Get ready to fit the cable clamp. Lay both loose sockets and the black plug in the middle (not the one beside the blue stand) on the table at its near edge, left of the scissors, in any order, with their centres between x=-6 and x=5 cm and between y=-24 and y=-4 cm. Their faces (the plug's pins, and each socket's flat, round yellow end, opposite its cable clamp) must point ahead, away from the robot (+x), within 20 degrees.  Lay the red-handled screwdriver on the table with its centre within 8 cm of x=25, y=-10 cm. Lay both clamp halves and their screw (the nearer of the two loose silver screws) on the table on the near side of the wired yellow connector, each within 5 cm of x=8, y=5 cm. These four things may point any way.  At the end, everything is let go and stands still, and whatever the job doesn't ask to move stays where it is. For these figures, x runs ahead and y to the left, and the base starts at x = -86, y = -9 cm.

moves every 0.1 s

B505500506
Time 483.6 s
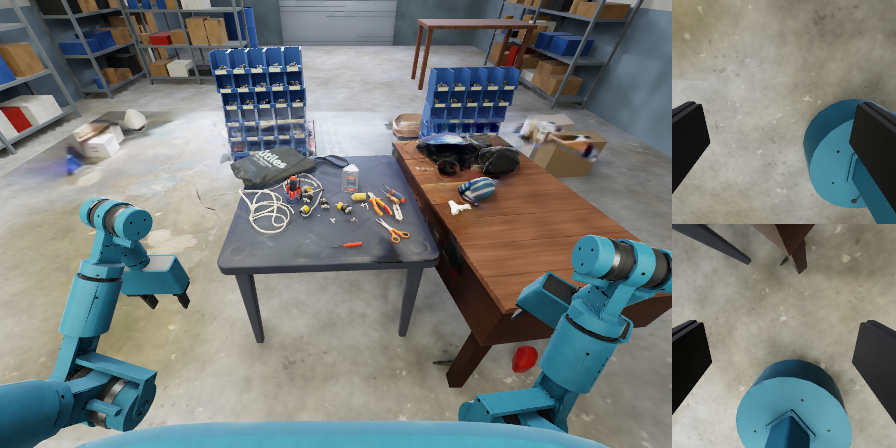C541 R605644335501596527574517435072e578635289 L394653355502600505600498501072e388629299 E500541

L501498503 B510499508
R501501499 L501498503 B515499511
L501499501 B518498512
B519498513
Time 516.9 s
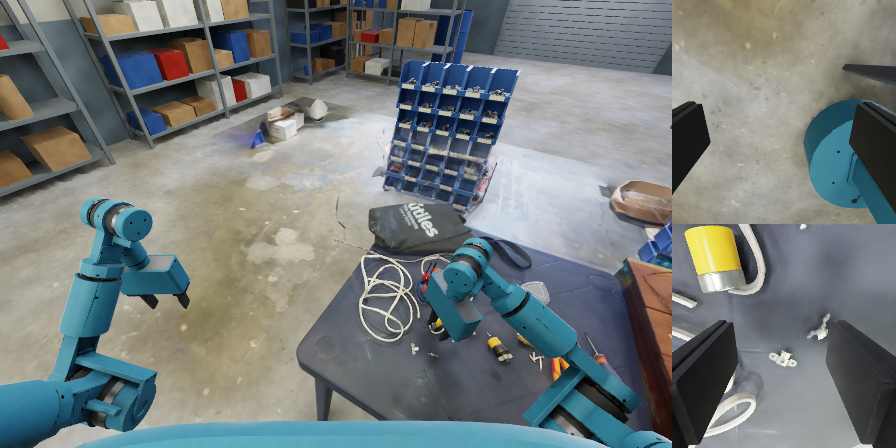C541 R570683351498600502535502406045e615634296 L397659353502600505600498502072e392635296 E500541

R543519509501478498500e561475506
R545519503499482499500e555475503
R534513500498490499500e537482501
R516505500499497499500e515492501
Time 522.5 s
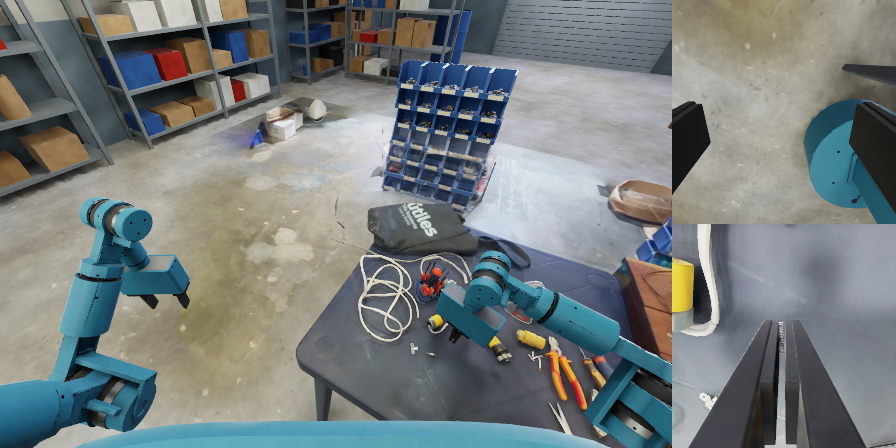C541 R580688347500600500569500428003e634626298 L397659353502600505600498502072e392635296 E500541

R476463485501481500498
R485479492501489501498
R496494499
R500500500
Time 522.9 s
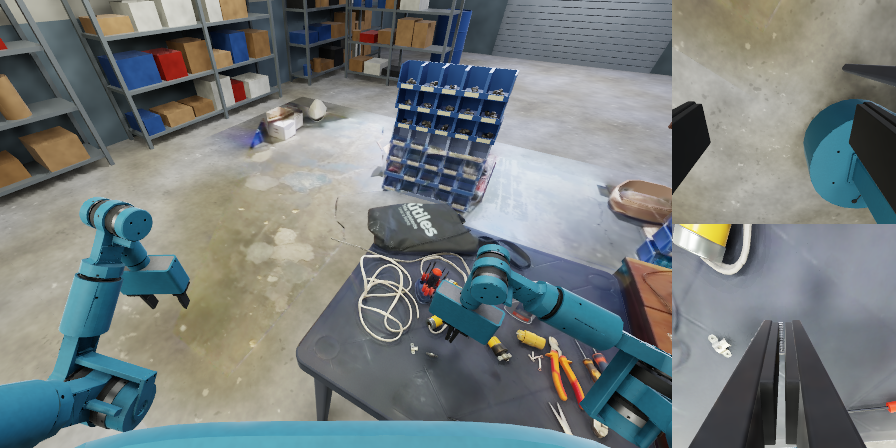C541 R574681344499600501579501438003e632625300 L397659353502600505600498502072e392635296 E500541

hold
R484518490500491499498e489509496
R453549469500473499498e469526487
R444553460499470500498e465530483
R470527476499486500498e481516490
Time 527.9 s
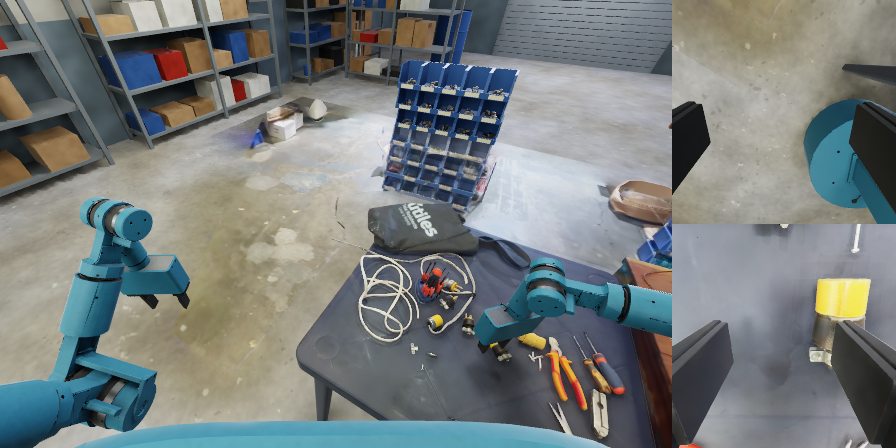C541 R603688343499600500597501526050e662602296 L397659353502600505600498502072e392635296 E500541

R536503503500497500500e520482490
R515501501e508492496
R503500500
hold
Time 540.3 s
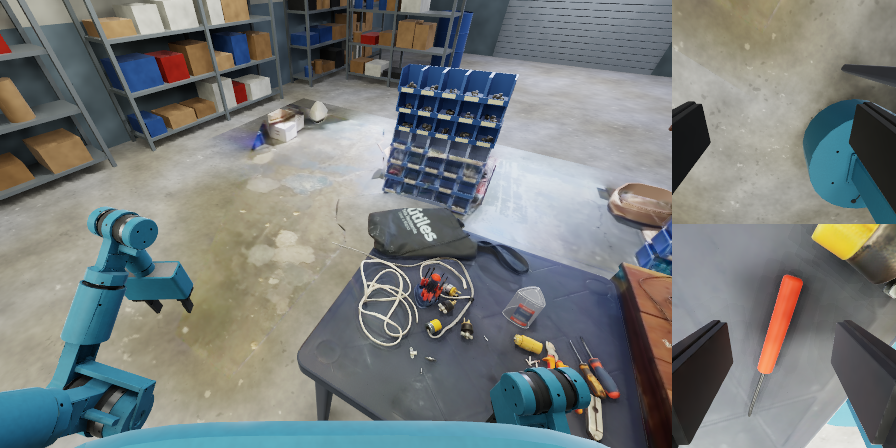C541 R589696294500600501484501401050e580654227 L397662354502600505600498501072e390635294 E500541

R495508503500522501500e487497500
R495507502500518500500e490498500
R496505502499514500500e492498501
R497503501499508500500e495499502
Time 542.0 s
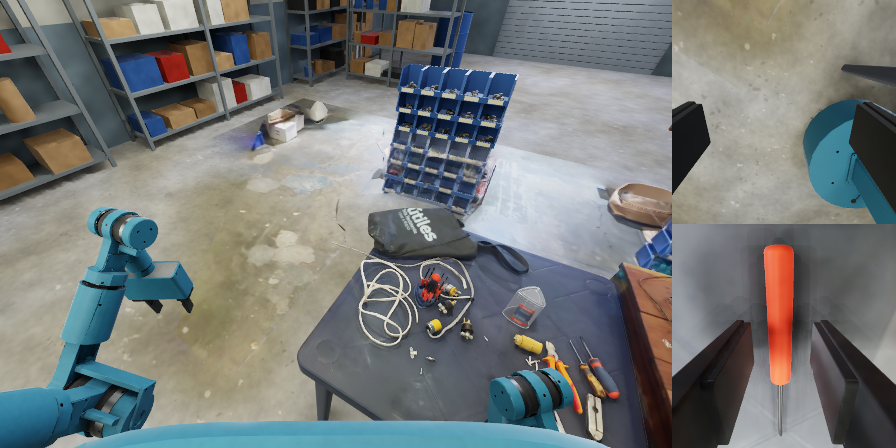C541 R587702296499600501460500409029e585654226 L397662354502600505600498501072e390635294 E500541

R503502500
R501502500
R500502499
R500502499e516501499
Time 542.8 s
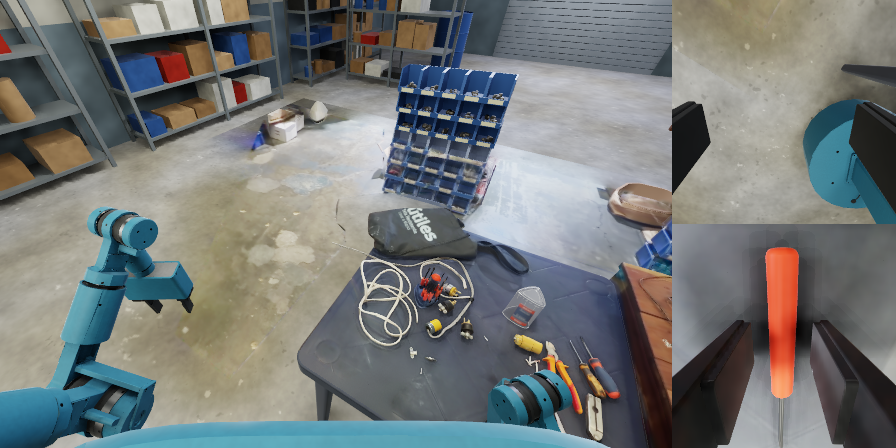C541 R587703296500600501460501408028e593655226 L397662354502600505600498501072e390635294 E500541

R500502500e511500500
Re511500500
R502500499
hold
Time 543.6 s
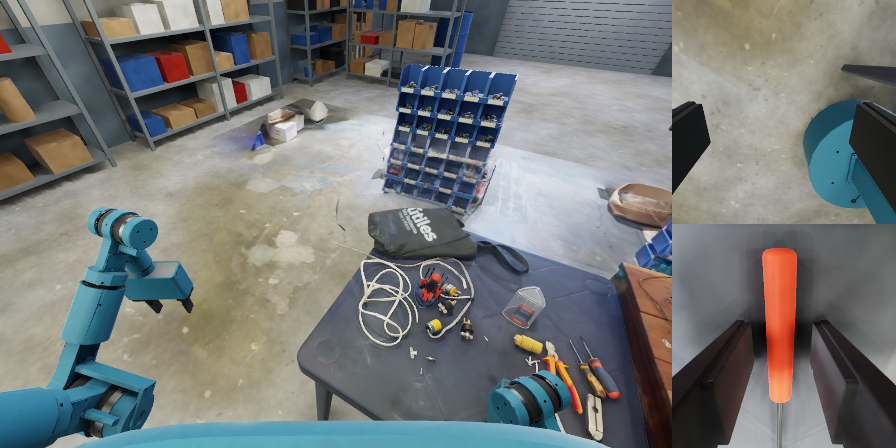C541 R587704295500600501460500408022e595655226 L397662354502600505600498501072e390635294 E500541

R500500500500500500472
R500500500500500500484
R500500500500500500490
R500499500500500500490
R500499500500500500490
R500492500
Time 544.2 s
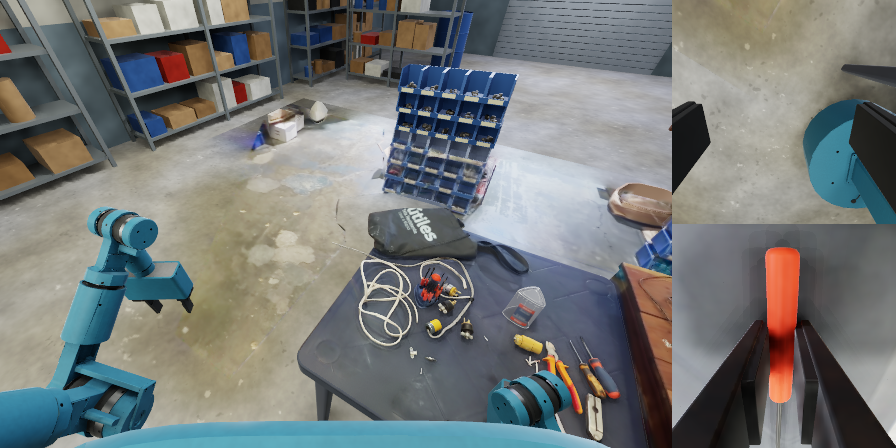C541 R587704295500600500460500408011e595655227 L397662354502600505600498501072e390635294 E500541

R500484500
R509472515500503500490
R518462530500506500490
R512475523502504500490
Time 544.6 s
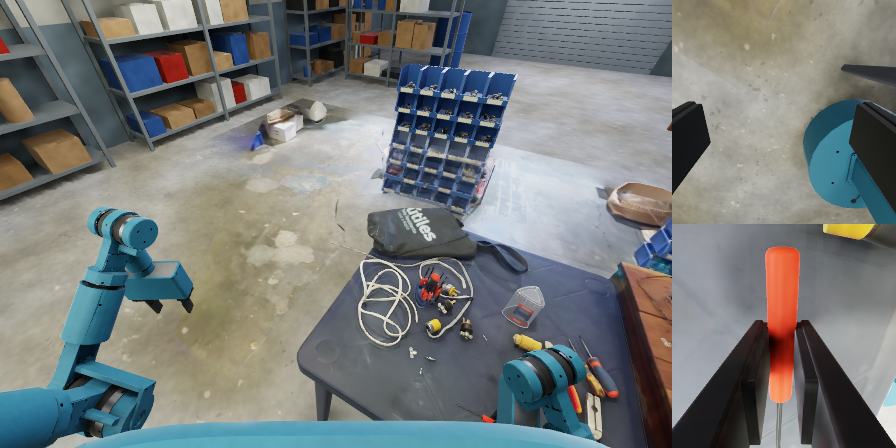C541 R590695303500600500456500410011e594658238 L396665356502600505600498501072e389637296 E500541

R503492509e506500509
Re506500501
hold
hold
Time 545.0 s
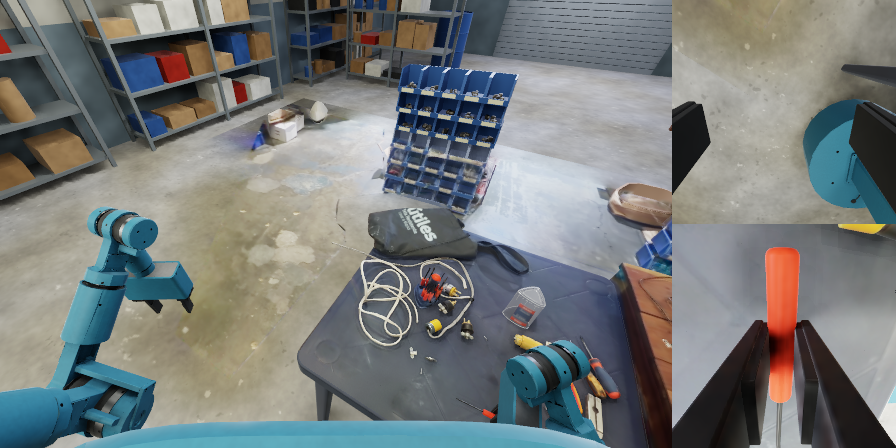C541 R592692302500600501455501411011e597656240 L397663354502600505600498501072e390635294 E500541

hold
R503502505e502500505
R513506521500500499490e504499517
R526511539500501498490e506498532
R536513552500503498490e509496542
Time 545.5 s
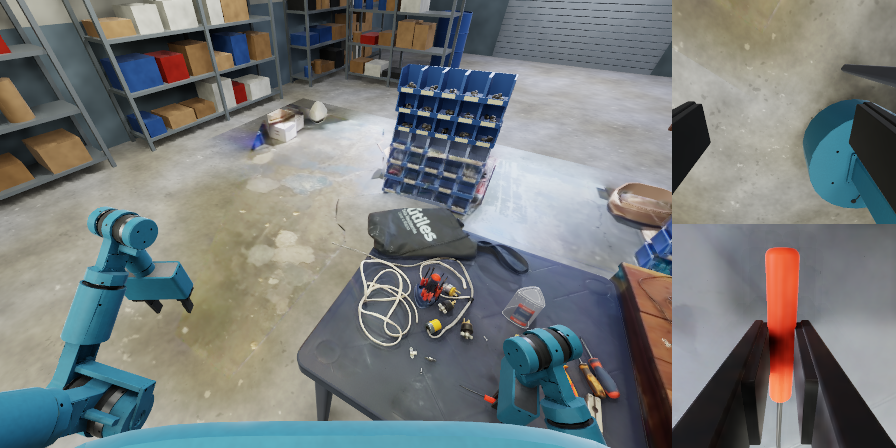C541 R599695314502600501455501411011e598655248 L397663354502600505600498501072e390635294 E500541

R540513557500503499490e510493548
R539511556500502500490e510490549
R534508550500502501490e509488545
R525506539500502502490e507489536
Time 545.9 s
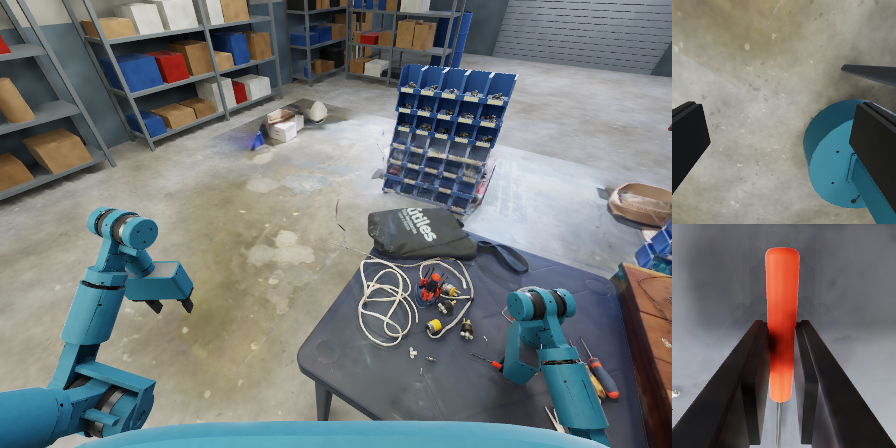C541 R613700336501600501453501412011e601652265 L397663354502600505600498501072e390635294 E500541

R515503524e505492522
R506500509e502497509
R501499502
hold
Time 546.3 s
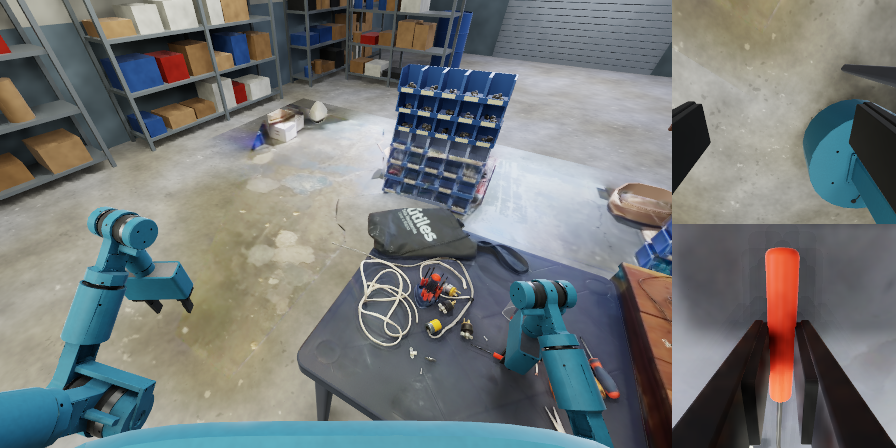C541 R616701340500600501452501412011e602650270 L397663354502600505600498501072e390635294 E500541

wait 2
R500501500
R500502500
hold
R500502500
R500502500
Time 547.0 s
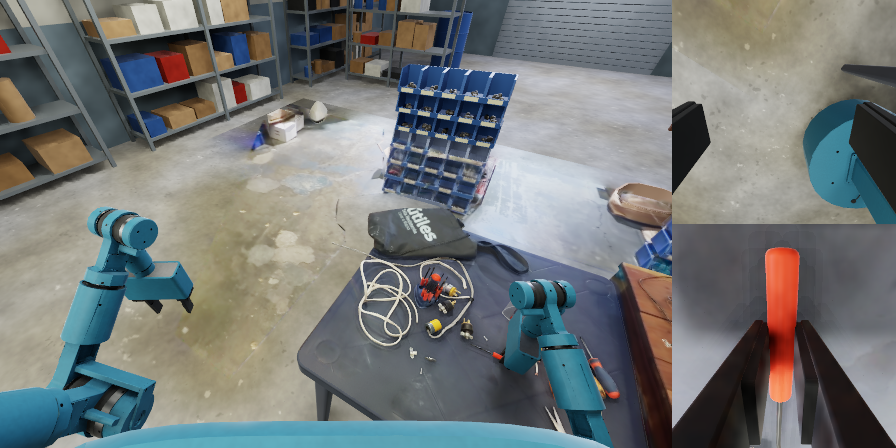C541 R616702340500600501452501412011e602650270 L397663354502600505600498501072e390635294 E500541

R500502500
R500503500
R500503500
R501502500
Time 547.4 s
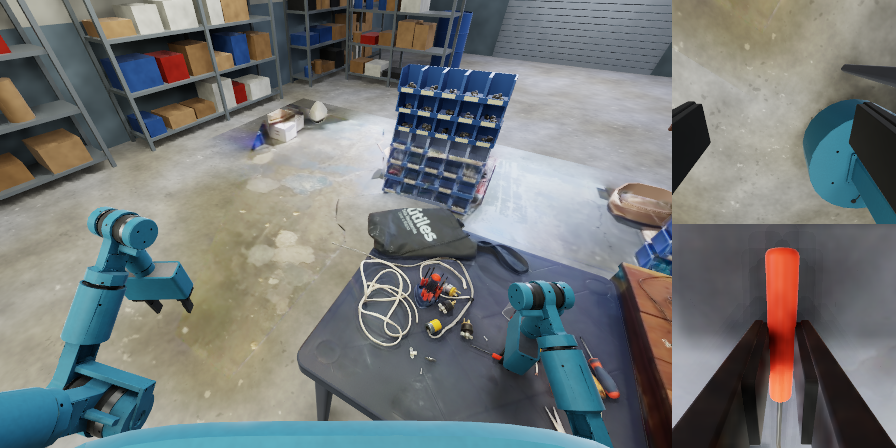C541 R616703340500600501452501412011e602650270 L397663354502600505600498501072e390635294 E500541

R500502499
R500502500
hold
hold
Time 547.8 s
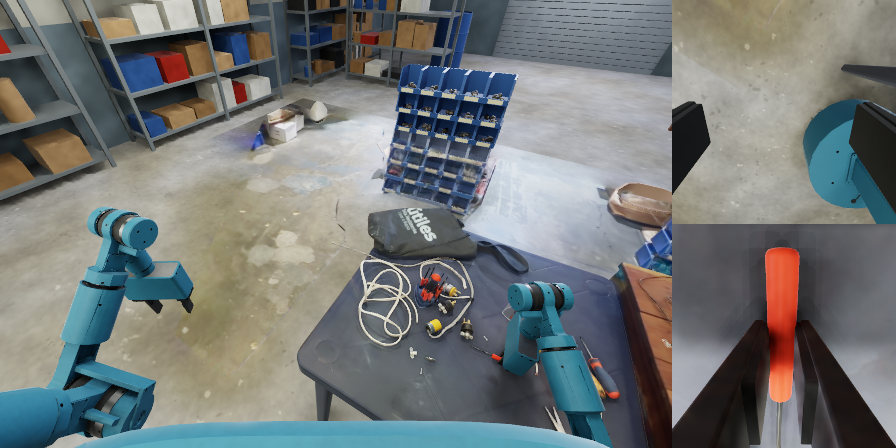C541 R616703340500600501452501412011e602650270 L397663354502600505600498501072e390635294 E500541

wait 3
R500500500500500501536
R500500500500500501536
R500500500500500500527
R500499500500500500511
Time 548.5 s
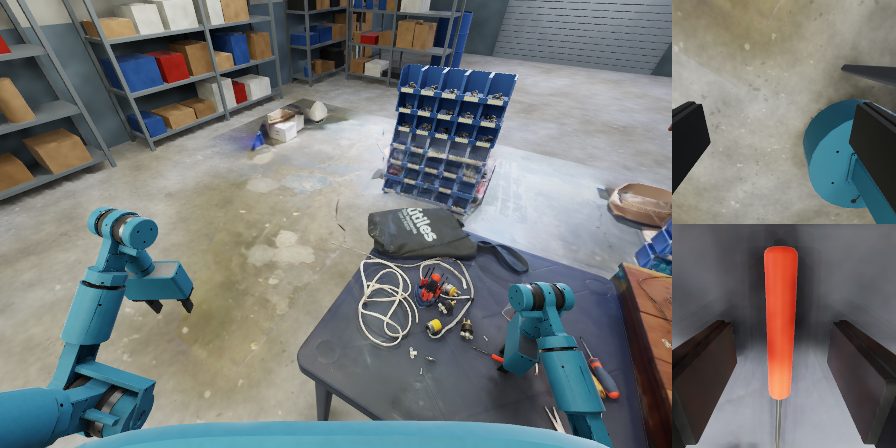C541 R616704340500600501452500412046e602650270 L397663354502600505600498501072e390635294 E500541

hold
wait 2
R500493500
R501486500
R512474504506502506500
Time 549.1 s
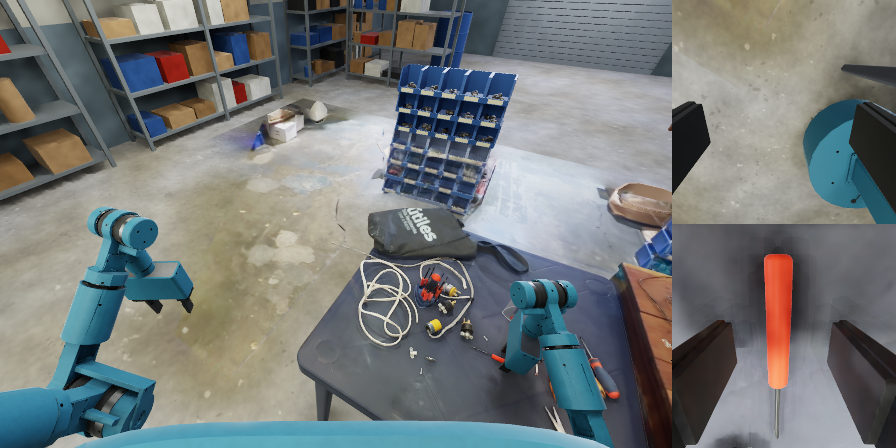C541 R616700340497600502452500412046e604650270 L397663354502600505600498501072e390635294 E500541

R523465508512504512500
R530463509514505513500
R529463509513504513500
R518478506507502508500
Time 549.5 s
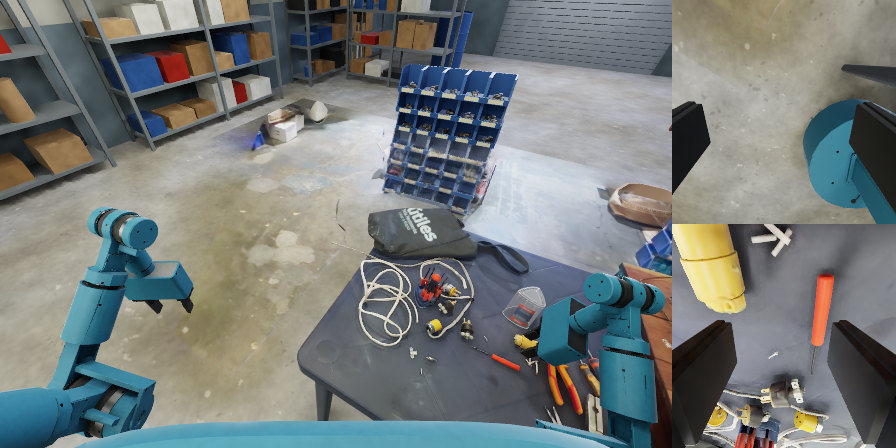C541 R627685343480596520446506416046e611650271 L397663354502600505600498501072e390635294 E500541

R506493502
hold
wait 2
R502501502501500500500e503500497
R506503506503500500500e512500492
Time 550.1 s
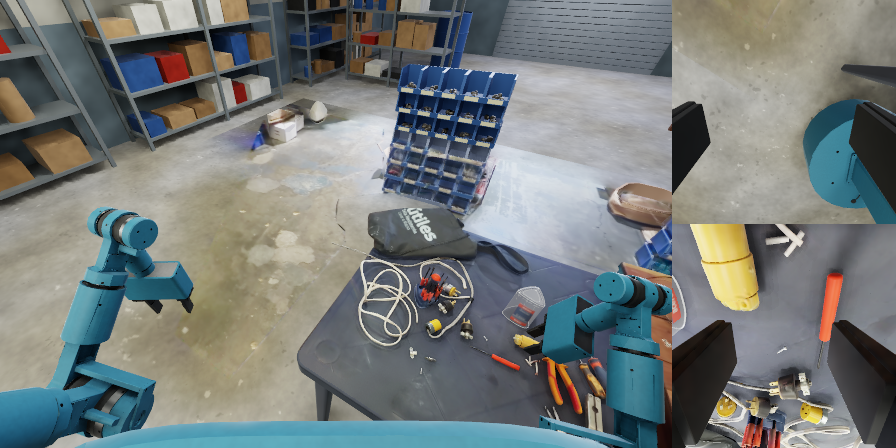C541 R628685345479595522446507416046e614649270 L397663354502600505600498501072e390635294 E500541

R510506508505499501500e525500484
R514508509507498503500e536499477
R516509508508499505500e543496472
R516509504507500506500e547493469
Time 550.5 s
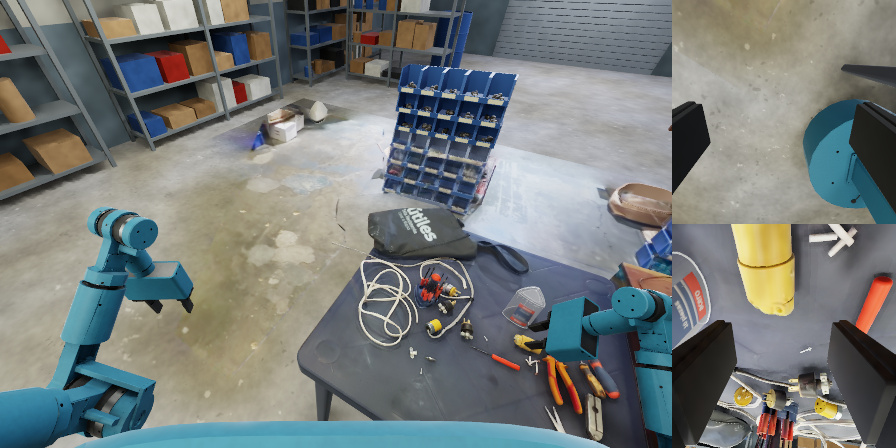C541 R632688350472590532447514416046e629648261 L397663354502600505600498501072e390635294 E500541

R516508500506501507500e548489467
R515506497504503508500e546485468
R514505494503504508500e542483470
R514504493502504507500e535483474
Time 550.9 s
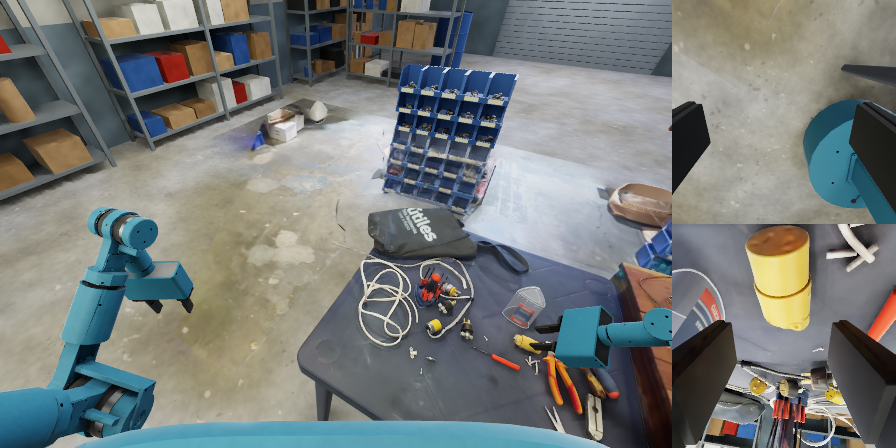C541 R637690350462584540442513420046e646643249 L397663354502600505600498501072e390635294 E500541

R512503493501504505500e526486480
R508501495501502503500e515491488
R504501497e506496495
hold
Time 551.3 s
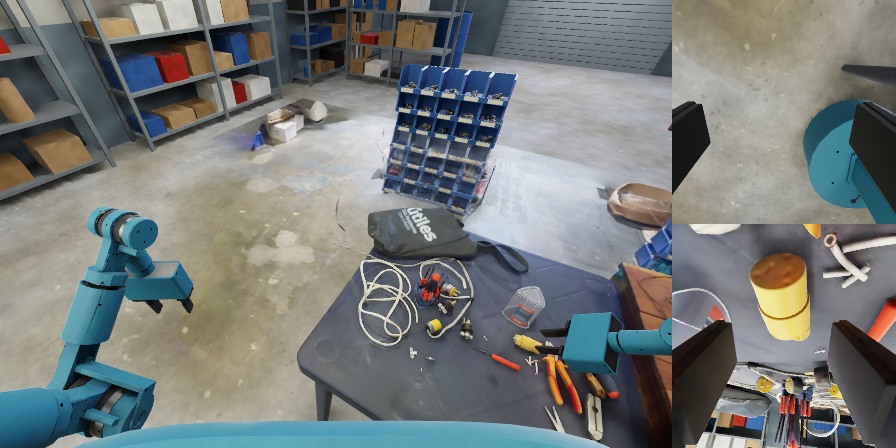C541 R640690348460581542439511421046e653640244 L397663354502600505600498501072e390635294 E500541

hold
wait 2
R498503502500495500500
R496507503500489500500
R496507505500493500500
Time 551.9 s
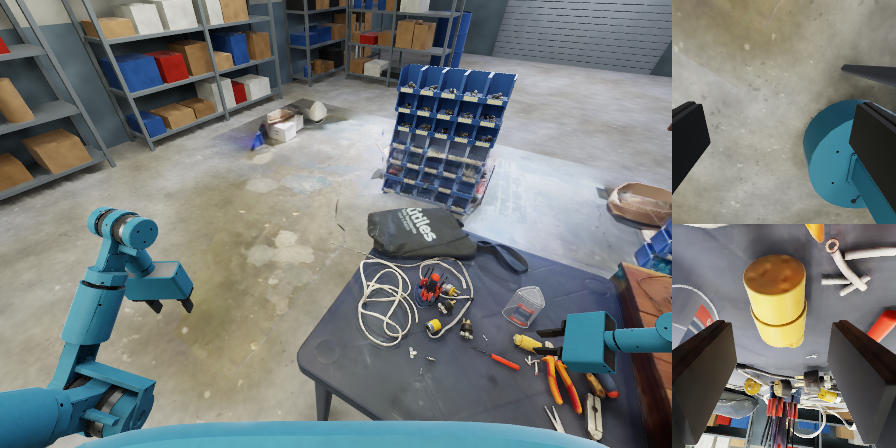C541 R638695350457582538446511416046e652641248 L396665356502600505600498501072e389637296 E500541

R497507505
R496507503
R496506503
R496505503
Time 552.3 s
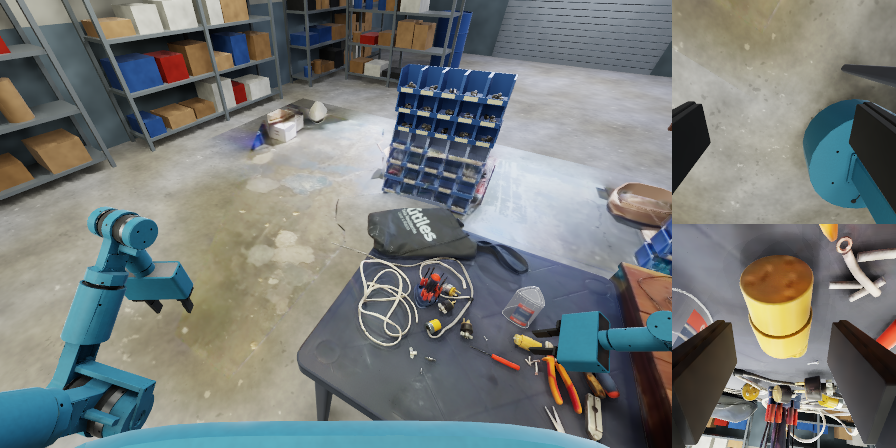C541 R637697351457582538447511416046e651642250 L396665356502600505600498501072e389637296 E500541

R497505503
R497505502
R497504502
R497503502
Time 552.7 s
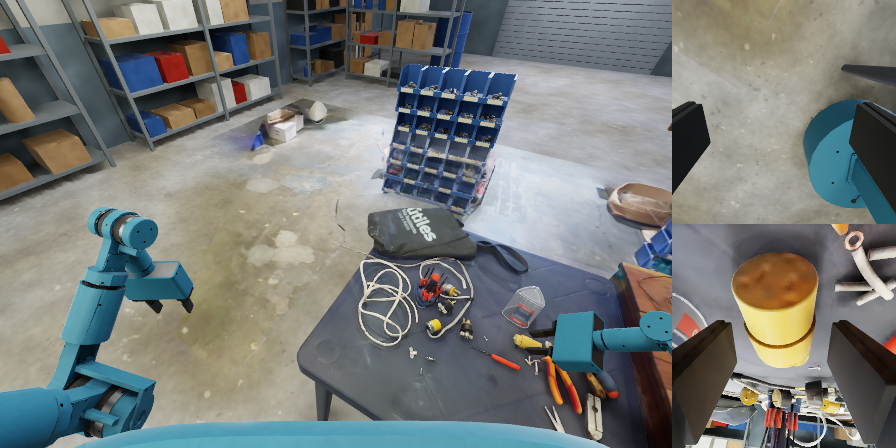C541 R636699352457582538447511416046e650642250 L396665356502600505600498501072e389637296 E500541

R498503502
R498503501
R498503501
R498503501
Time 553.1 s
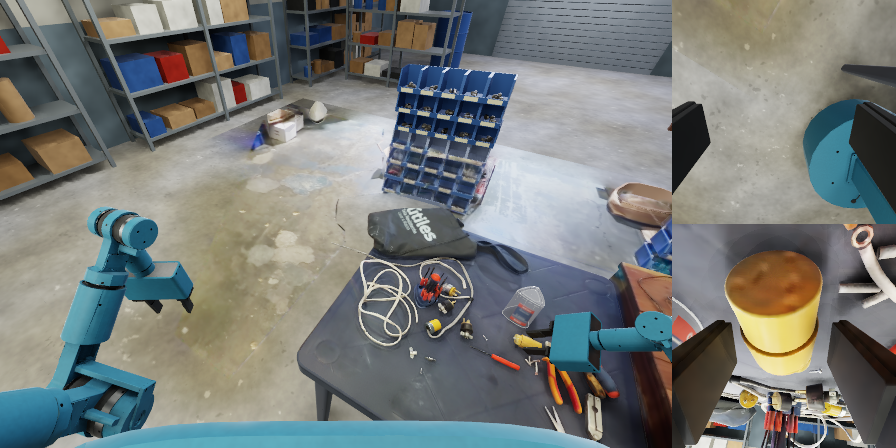C541 R635701352457582538447511416046e649643251 L396665356502600505600498501072e389637296 E500541

R499502501
R499501501
R499501501
R499502501
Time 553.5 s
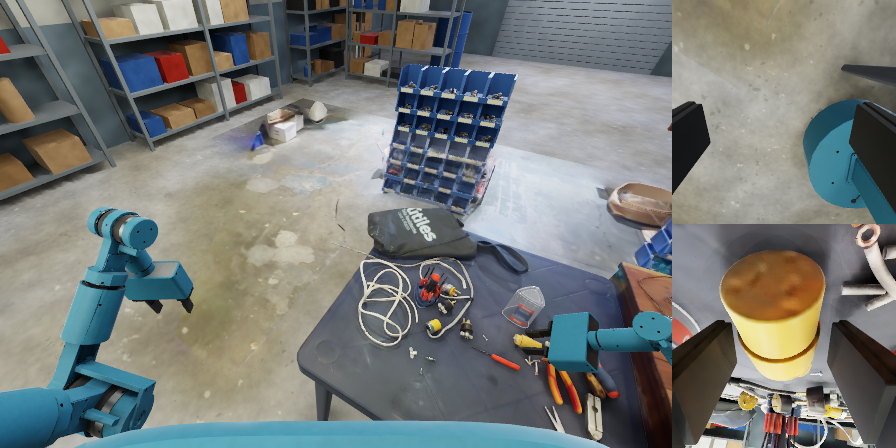C541 R635701353457582538447511416046e649643251 L396665356502600505600498501072e389637296 E500541

R499502501
R498501501
R498501501
R499502501
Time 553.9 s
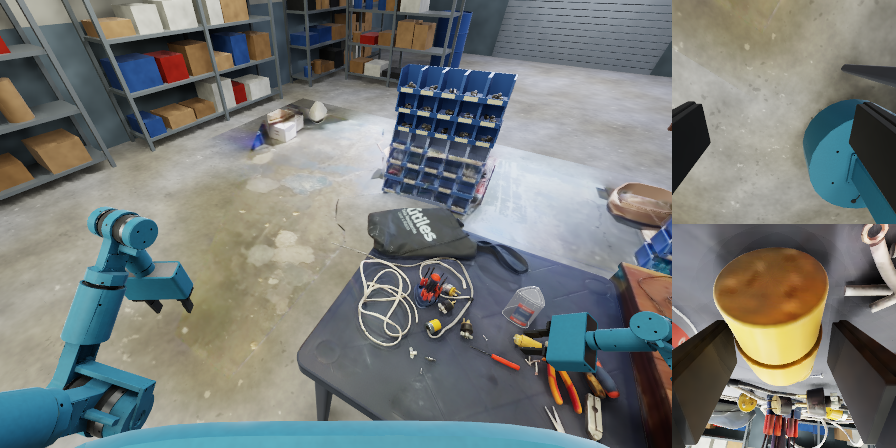C541 R634702353457582538447511416046e648643251 L396665356502600505600498501072e389637296 E500541

R499502501
R499502501
R499502501
hold
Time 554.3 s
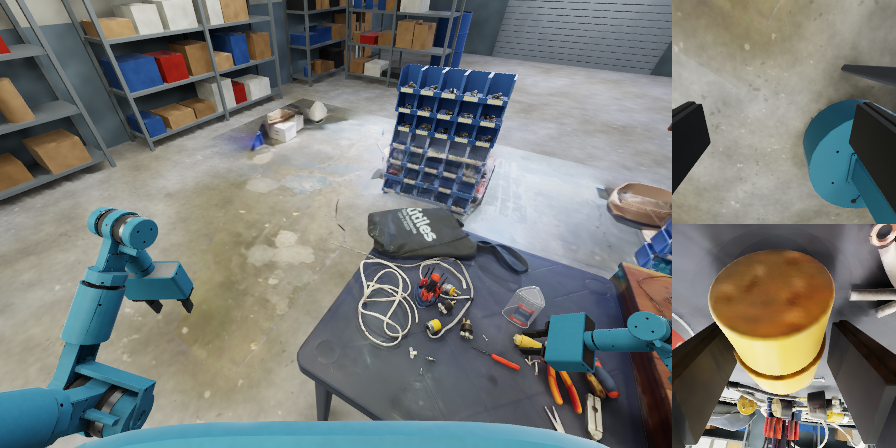C541 R634703354457582538447511416046e648643252 L396665356502600505600498501072e389637296 E500541

hold
hold
hold
R499499500500500500460
R499499500500500500460
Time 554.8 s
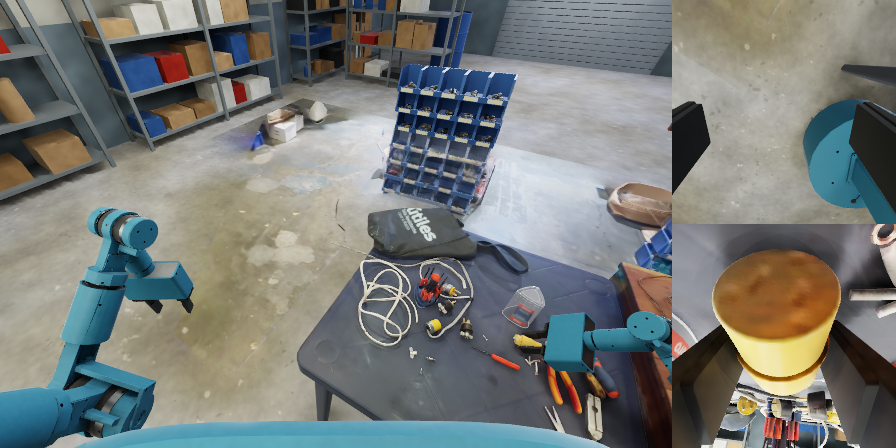C541 R634703354457582538447511416037e648643252 L396665356502600505600498501072e389637296 E500541

R500500500500500500464
R500500500500500500464
R500499500500500500464
R500488500
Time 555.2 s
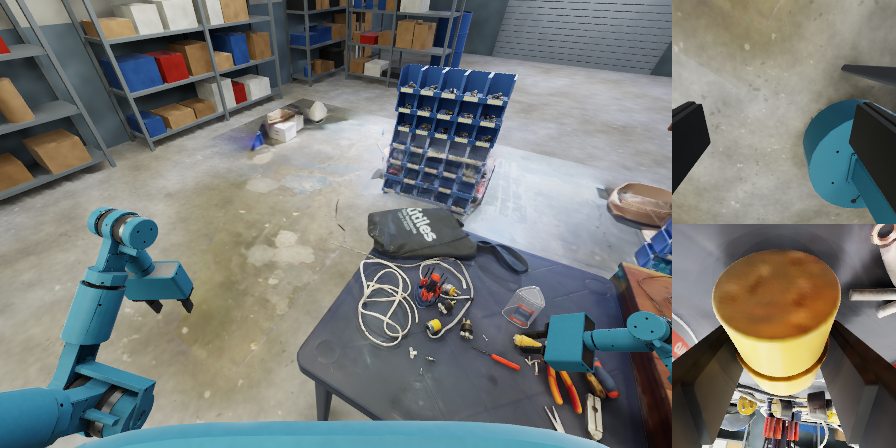C541 R634703354457582538447511416037e648643252 L396665356502600505600498501072e389637296 E500541

R500478500
R492465491500492500490
R485455482500483499490
R492471489501489499490
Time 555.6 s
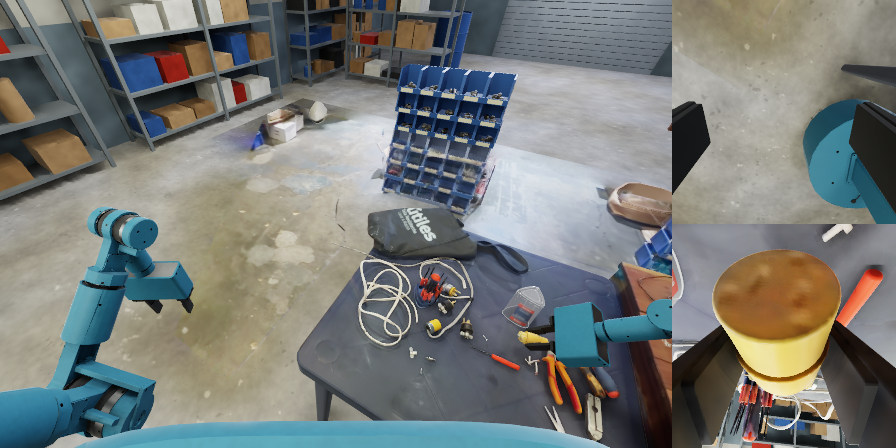C541 R630689349452582532458511410037e652640253 L396665356502600505600498501072e389637296 E500541

R500492499
hold
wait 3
R493501496500496499490e500499502
R474505486500484497490e500498503
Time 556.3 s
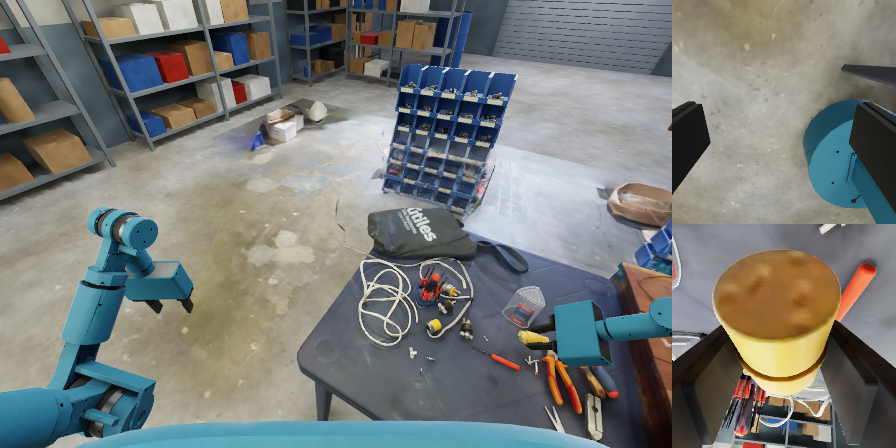C541 R627689347451583529465512407037e653640253 L396665356502600505600498501072e389637296 E500541

R453511471499471496490e500497506
R439516455499460496490e499497507
R434518440500452497490e498497508
R437518429499449499490e498498508
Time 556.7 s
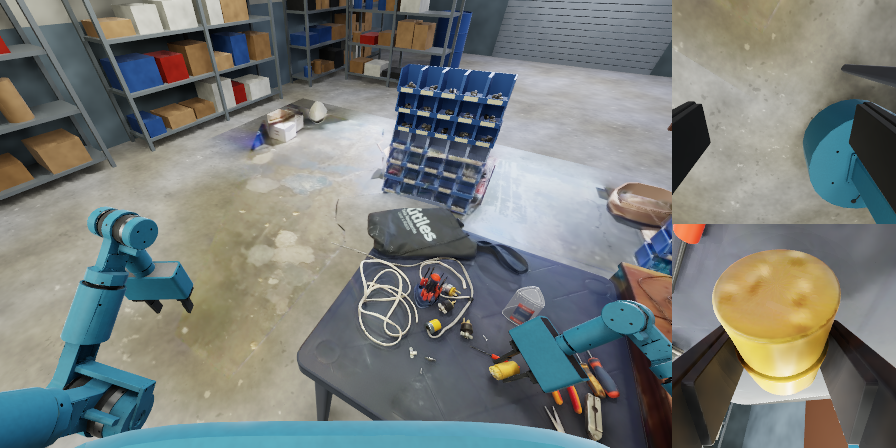C541 R601696326448585495528512405037e653639256 L396665356502600505600498501072e389637296 E500541

R448516424497451501490e497498508
R461512427497457503490e497498507
R474508440497466503490e498499505
R486504463497480502490e498499504
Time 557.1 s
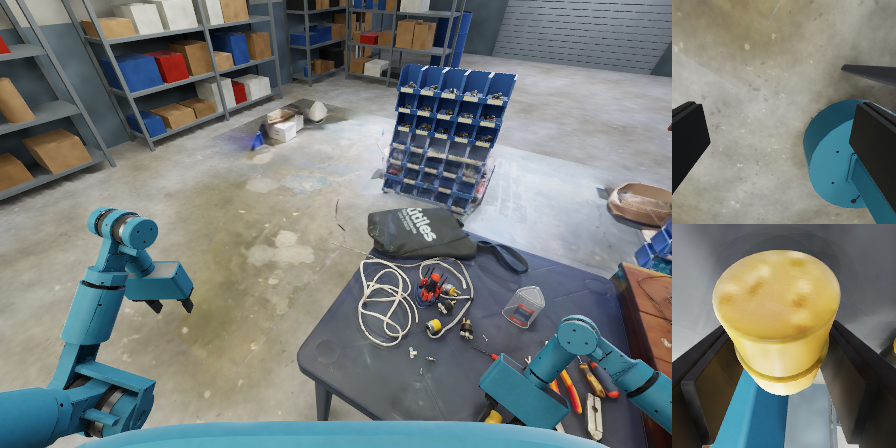C541 R586700298457583464575511435037e651638258 L396665356502600505600498501072e389637296 E500541

R495501486499493501490e499500501
R499500498
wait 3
R500500500
R500501500
R501502500
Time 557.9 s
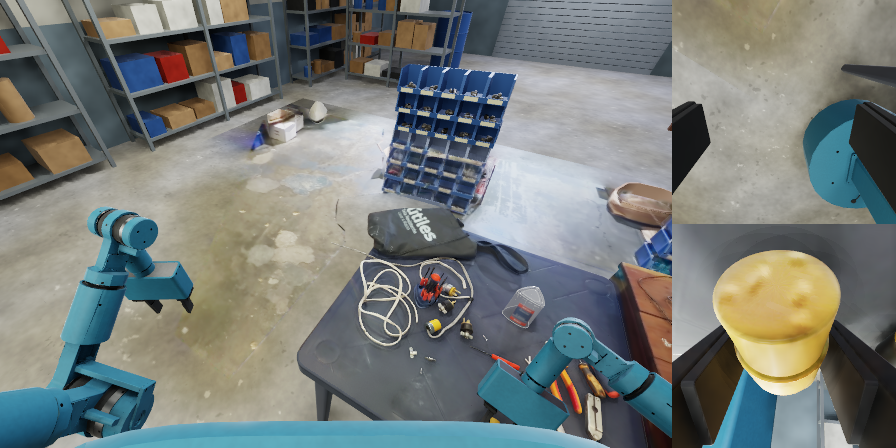C541 R585701296458582462578511438037e651638259 L396665356502600505600498501072e389637296 E500541

R500502500
R500503500
R500503500
R500502500
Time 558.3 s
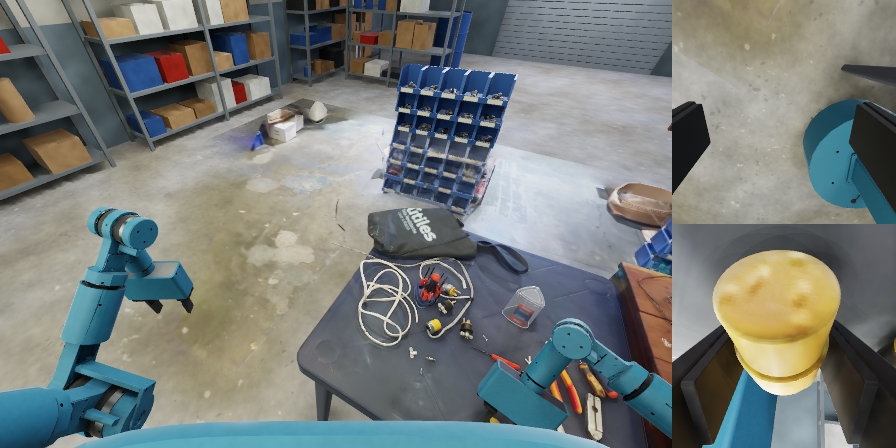C541 R586702296458582462577511438037e651638258 L396665356502600505600498501072e389637296 E500541

R500502500
R500502500
R500502500
R500502499
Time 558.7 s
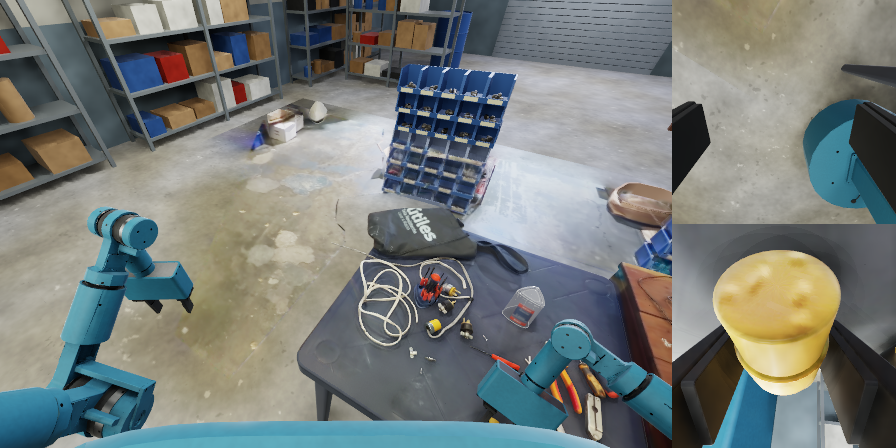C541 R586702296458582462577511438037e651638258 L396665356502600505600498501072e389637296 E500541

R500502500
hold
hold
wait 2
R500500500500500500514
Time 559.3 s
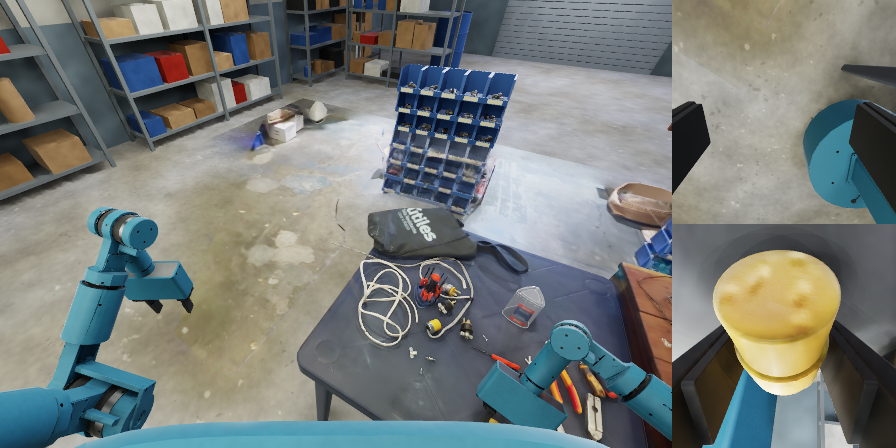C541 R586703296458582462577511438037e651639258 L396665356502600505600498501072e389637296 E500541

R500499500500500500514
R500499500500500500511
hold
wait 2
R500482500
